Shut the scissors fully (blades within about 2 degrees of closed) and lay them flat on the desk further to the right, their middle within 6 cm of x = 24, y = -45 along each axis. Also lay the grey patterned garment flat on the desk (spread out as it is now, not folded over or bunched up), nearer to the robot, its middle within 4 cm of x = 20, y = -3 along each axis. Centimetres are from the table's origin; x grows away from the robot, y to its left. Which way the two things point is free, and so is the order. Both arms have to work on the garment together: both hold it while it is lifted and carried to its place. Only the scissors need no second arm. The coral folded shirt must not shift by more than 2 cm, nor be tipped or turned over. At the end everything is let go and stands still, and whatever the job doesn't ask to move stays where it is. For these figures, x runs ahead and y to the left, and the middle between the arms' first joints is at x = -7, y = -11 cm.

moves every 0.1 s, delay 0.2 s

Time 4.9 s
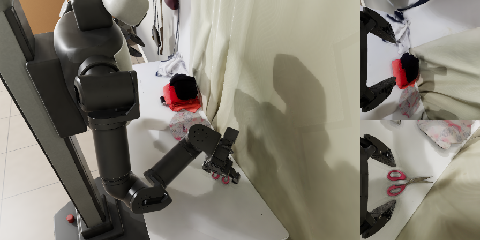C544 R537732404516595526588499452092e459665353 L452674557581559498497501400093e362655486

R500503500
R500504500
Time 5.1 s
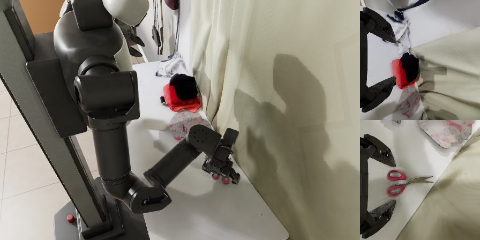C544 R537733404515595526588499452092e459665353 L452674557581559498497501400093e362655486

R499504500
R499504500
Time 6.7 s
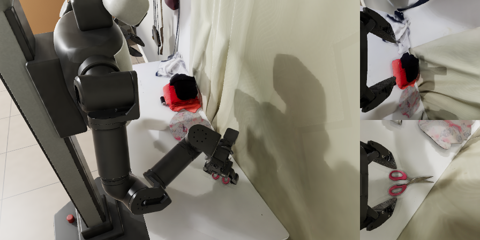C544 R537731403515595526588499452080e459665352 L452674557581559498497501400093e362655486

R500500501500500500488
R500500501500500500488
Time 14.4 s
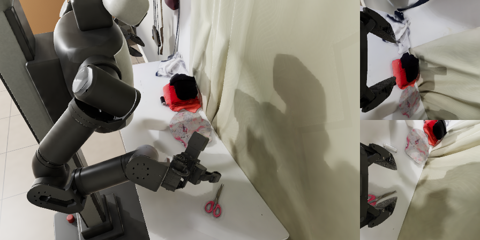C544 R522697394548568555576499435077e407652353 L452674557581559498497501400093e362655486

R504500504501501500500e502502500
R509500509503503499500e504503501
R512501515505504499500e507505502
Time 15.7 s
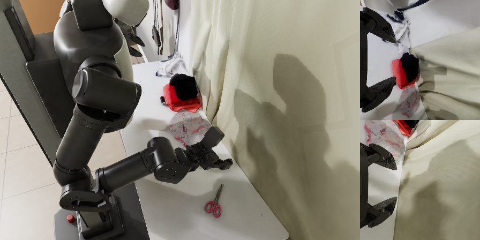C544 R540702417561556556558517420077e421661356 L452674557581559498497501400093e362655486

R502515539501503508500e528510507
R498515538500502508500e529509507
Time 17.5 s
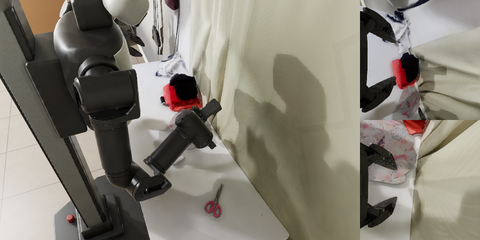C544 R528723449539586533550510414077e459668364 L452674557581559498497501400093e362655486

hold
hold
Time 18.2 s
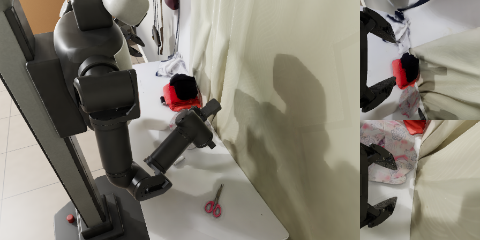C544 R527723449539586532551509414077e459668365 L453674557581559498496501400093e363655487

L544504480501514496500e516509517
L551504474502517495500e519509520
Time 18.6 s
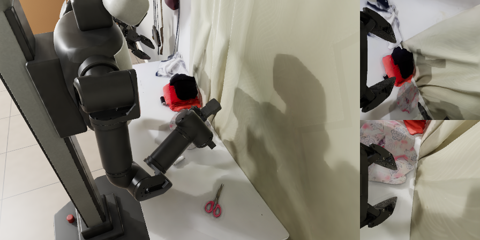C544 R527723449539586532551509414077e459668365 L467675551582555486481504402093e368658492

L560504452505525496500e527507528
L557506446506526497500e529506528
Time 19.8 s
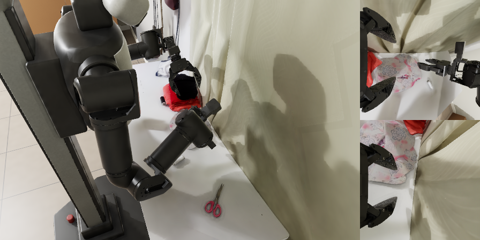C544 R527723449539586532551509414077e459668365 L508695491534570437406528481093e400657523

L471542494513521506500e515486519
L469539501512519507500e512486517
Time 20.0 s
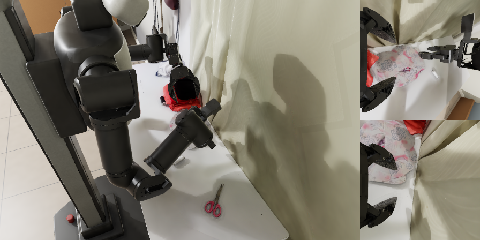C544 R527723449539586532551509414077e459668365 L504703486521577440403526500093e403655528

L470534507511516507500e510487514
L473528510510513506500e508489512
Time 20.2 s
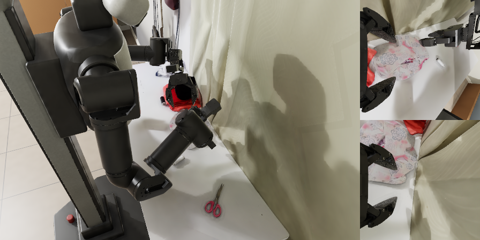C544 R527723449539586532551509414077e459668365 L498711485509583445404521516093e406652531

L477523511508510505500e505491510
L482517509506508504500e504493507
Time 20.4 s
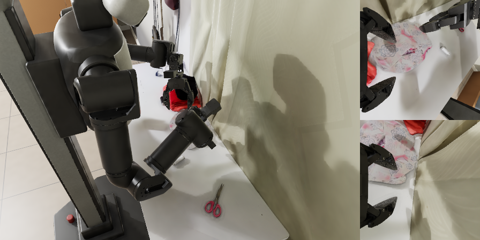C544 R527723449539586532551509414077e459668365 L493717487500587451405515527093e408650534

L489510507503505502500e502496504
L496504503e501498502
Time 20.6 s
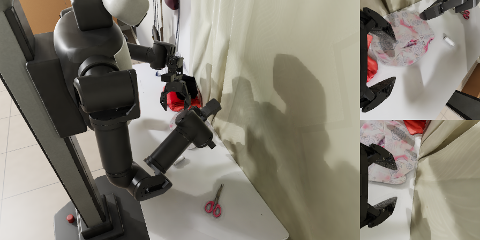C544 R527723449539586532551509414077e459668365 L489722489494589455407511534093e409648535

L499501502
hold
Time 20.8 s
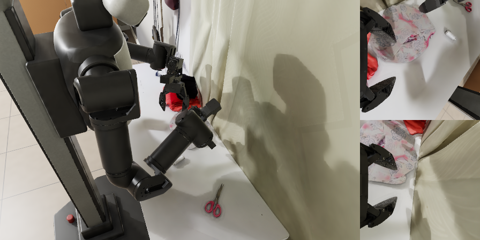C544 R527723449539586532551509414077e459668365 L487723489492590457408509537093e409647536

hold
hold
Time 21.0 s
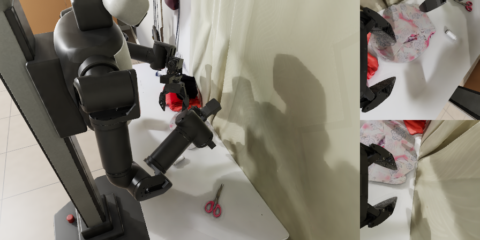C544 R527723449539586532551509414077e459668365 L487723490492590457408509537093e409647536

hold
R500502500500500500473 L500501501501500500460
R500503500500500500473 L500502501501500500460
R500503499500500499479 L501503500500500500463
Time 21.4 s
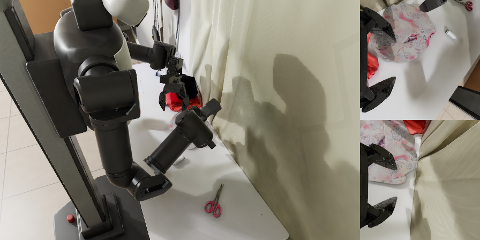C544 R527723449539586532551509414074e459668365 L487723490492590457408509537090e409647536

R500503499499501499492e510497488 L501504501500501500479
R499504499e511496488 L501504501500501500493
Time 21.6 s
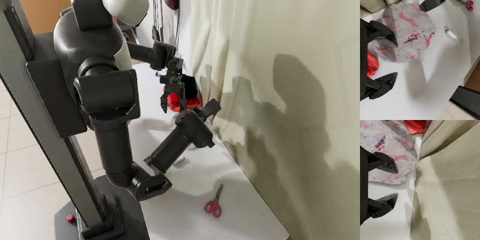C544 R527724449539586533551509415055e459668364 L487724490492590458408509537064e409647536

R500504499 L501503500
R500503499 L501503499
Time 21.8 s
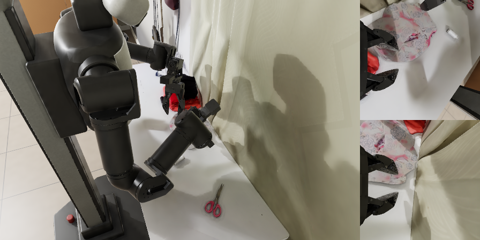C544 R527724449540586532550509414051e461668362 L487724491491590458408509538052e410647536

R500503500 L501504499
R501503499 L501504499
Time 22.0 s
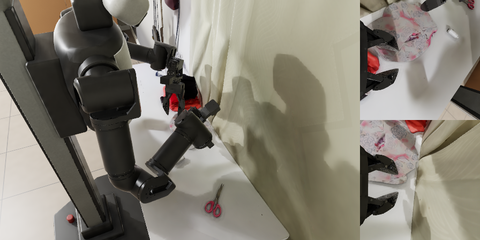C544 R527725449540586532551508414051e462667361 L487725491491590458408509538051e410647536

R500503499e507497492 L501503499
R501504499e508497491 L501503499500501500500
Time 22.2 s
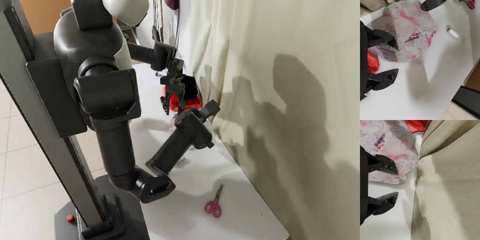C544 R527726449540586532551508414051e462667361 L487726491491590458408509538051e410648536

R501504498 L501503499
R500502499 L501503499
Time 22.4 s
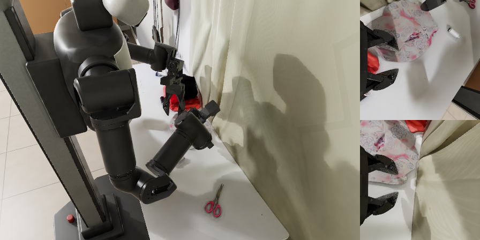C544 R527726449540586532550509414051e463667360 L487726491491590458408509538051e411648536

R501502499 L500503499
R501503499 L500504499
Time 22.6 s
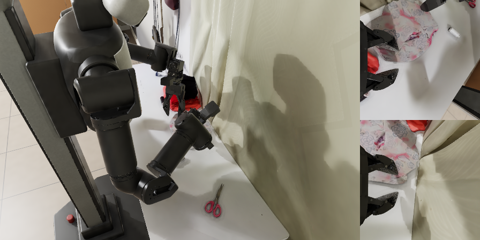C544 R527727449539586532551508414051e464666359 L487727491491590458408509538051e411648536

R500504499 L500504499
R500503499 L500503499
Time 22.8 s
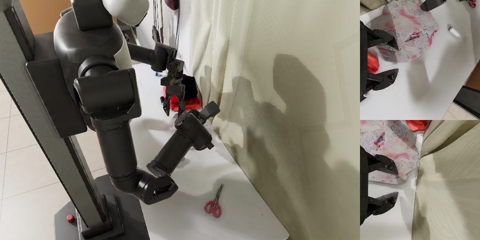C544 R527727449540586532551508414051e464666359 L487727491491590458408509538051e411648536

R500503499e505497494 L500503499
R500504499e506497494 L500504499
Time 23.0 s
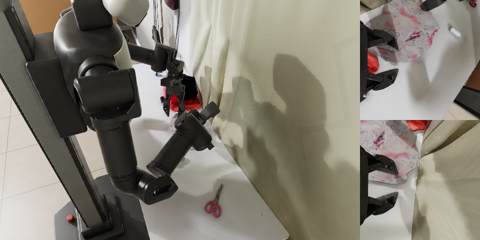C544 R527728449540586532551508414051e464666359 L487728491491590458408509538051e411648535

R500504498 L500504499
R500504498 L500505499
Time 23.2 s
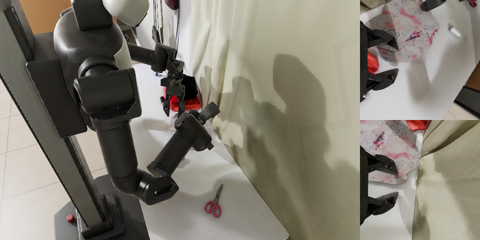C544 R527728449540586532550509414051e465666358 L487728491491590458408509539051e411648535

R500504498 L500504499
R500500500 L500500500
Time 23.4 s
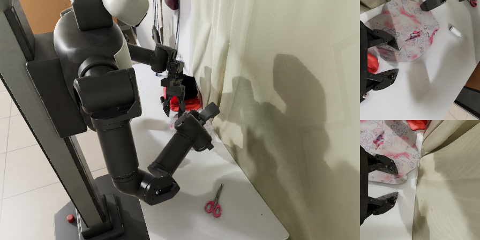C544 R527729449540586532550509414051e465666357 L487729491491590458408509539051e411648535

R500500500 L500500500
hold
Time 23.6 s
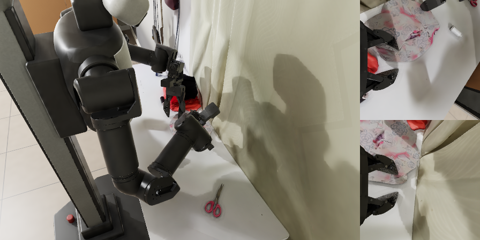C544 R527729449540586532550508414051e465666357 L487729491491590458408509539051e411648535

hold
R499500499500500500460 L500500500500500500460
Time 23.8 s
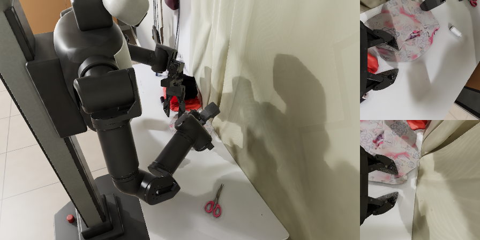C544 R527729449540586532550508414051e465666358 L487729491491590458408509539051e411648535

R499500499500500500460 L500500500500500500460
R500501498500500500460 L499501501500500500460
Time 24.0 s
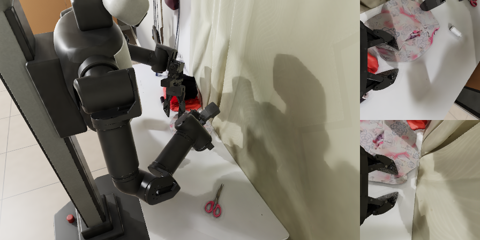C544 R527729450540586532551509414047e465666358 L488729491491590458408509539047e412648535

R501502497500500500476 L497502501500500501476
R503502495499501499489 L497503502501500501489
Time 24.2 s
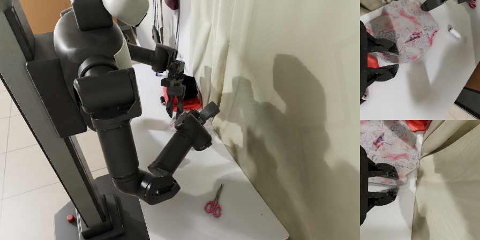C544 R527728450539586533551509415018e465666358 L488728490492590457408510539019e412648535

R504502494499501499492 L497503502501500501492
R504501495499501499492 L497503502501500501492
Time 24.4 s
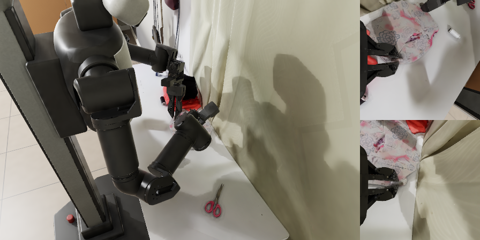C544 R526728451539586534551510415009e465666358 L488728490492590457408511539010e412648535

R504502495499501499492 L496503502501500501492
R504502495 L496503502
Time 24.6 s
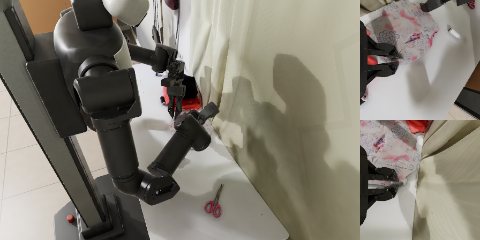C544 R526728451539586534551510415009e465666357 L488728490492590457408511539010e412648535

R504501495 L497503502
R504501495 L497504502
R504501495 L497504502
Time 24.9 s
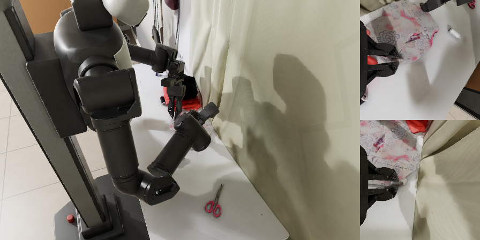C544 R526728451539586534551510415009e465666357 L488728490492590457408511539010e412648535

R500500500500500500492 L500500500500500500492
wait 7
R500492499 L499492500
R500483499 L499484500
R499470501 L499472500
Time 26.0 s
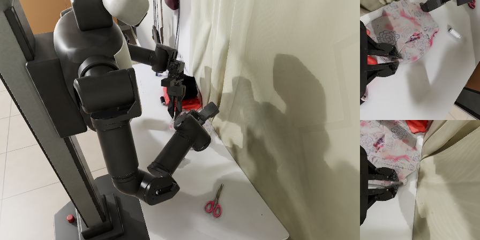C544 R526728451539586533551510415009e465666357 L488728490492590457408510539009e412648535

R498462502 L498464501
R497457502 L496459500
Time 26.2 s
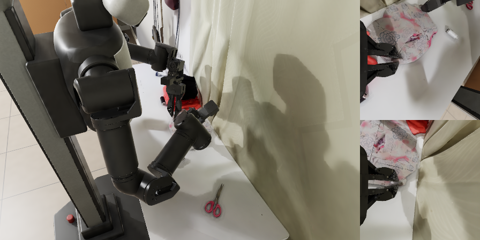C544 R525725450539586532551509415009e465666358 L488724490491590457408510539009e411647536

R495455502 L494457499
R494455502e510498502 L493457498
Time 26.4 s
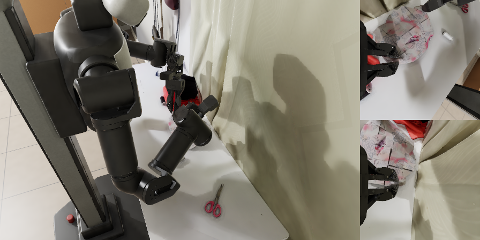C544 R524718449539587532551509415009e465666359 L487717490491590457408509539009e409645538

R493455502e516496497 L492457498
R496473502 L496474499e496484512
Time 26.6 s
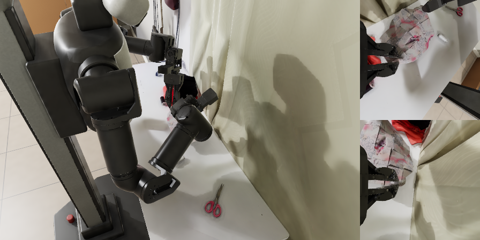C544 R523709449538587532551509414009e465666361 L485708489491590457408509538009e407643540

R500489503 L499491501e500489508
R499498502
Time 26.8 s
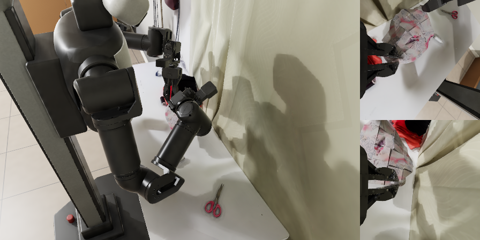C544 R521702449539586532551509414009e468666360 L484701489492590457408510538009e406640542

R500498502
R500498502
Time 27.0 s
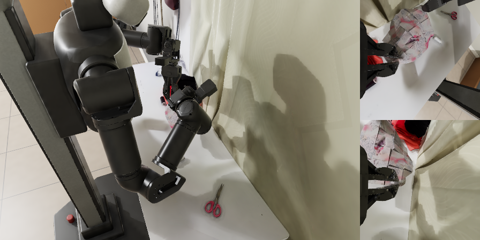C544 R521700449539586533551510415009e468666360 L484700489492590457408510538009e406638544

R500498502
R500498501
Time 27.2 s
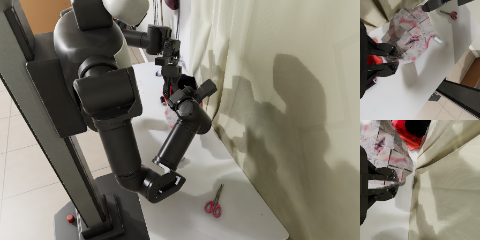C544 R521700449539586533551510415009e468666360 L484700489492590457408510539009e406638544

hold
hold
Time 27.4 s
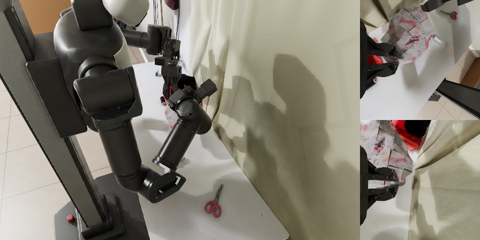C544 R521700449539586533551510415009e468666360 L484700489492590457408510539009e406638544

hold
hold
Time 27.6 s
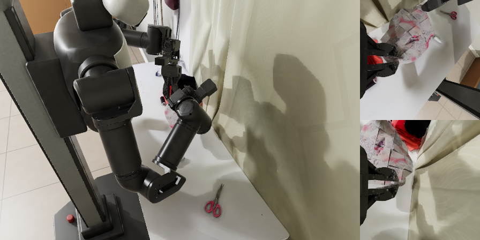C544 R521700449539586533551510415009e468666360 L483700489492590457408510539009e406638544

hold
hold
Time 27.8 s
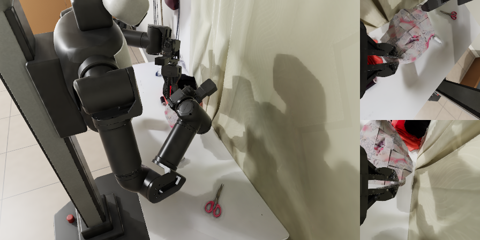C544 R521700449539586533551510415009e468666360 L483700489492590457408510539009e406638544

hold
hold
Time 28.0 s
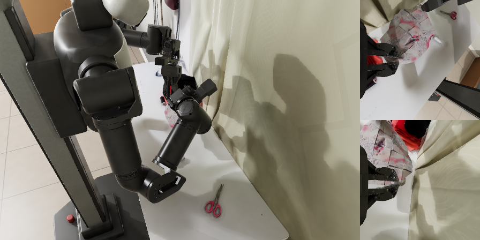C544 R521700449539586533551510415009e468666360 L483700489492590457408510539009e406638544

hold
hold
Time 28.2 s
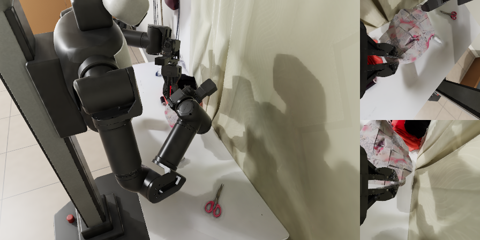C544 R521700449539586533551510415009e468666360 L483700489492590457408510539009e406638544

hold
hold
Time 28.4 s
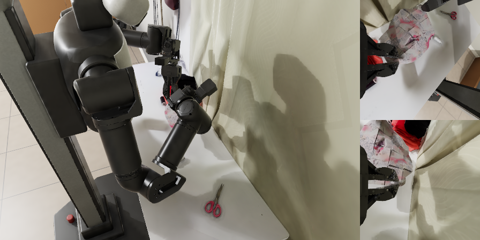C544 R521700449539586533551510415009e468666360 L483700489492590457408510539009e406638544

hold
hold
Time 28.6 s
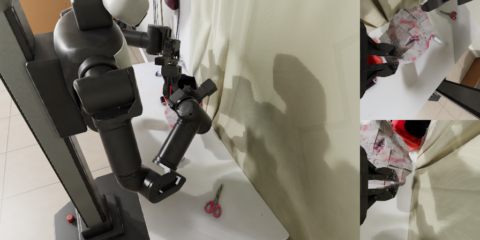C544 R521700449539586533551510415009e468666360 L483700489492590457408510539009e406638544

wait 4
R495504500 L496503499
R491508500 L491507499
R486511500 L487510500
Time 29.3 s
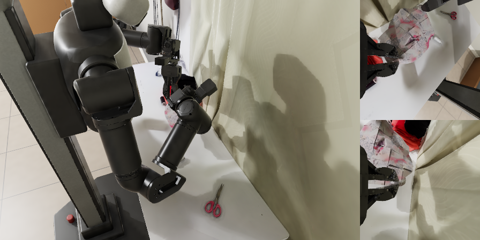C544 R521700449539586533551510415009e468666360 L483700489492590457408511539009e406638544

R486511500e495498488 L486511500
R486510500e497497487 L487510500
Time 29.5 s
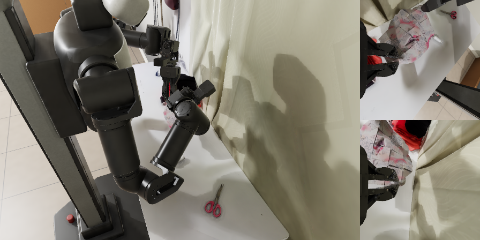C544 R520702449540586533551510414009e466666359 L482701489493590457408511538009e404638544

R486511499 L487510499
R489508500 L490507500
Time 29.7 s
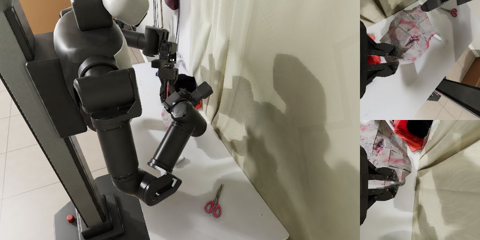C544 R517703449539586534551510414009e465666357 L479703488492590457408511538009e402637544

R490509499 L491508500e495493504
R490510500 L491509500
